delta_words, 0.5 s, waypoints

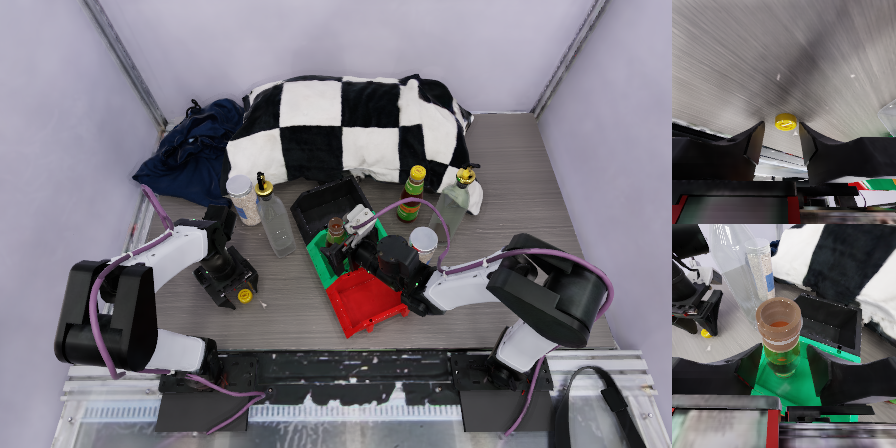R -20 748 384, -71 19 68, 69 0 73, 69. L -243 839 286, -1 100 -2, 74 3 68, 56. Camera 854, -2 87 49, 100 3 0

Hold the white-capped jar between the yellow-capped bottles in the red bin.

R right 58 up 32 near 44 tipnear 2 cw 3 tipright 5 open 13 L right 3 up 87 away 2 tipaway 1 tipright 1 open 1
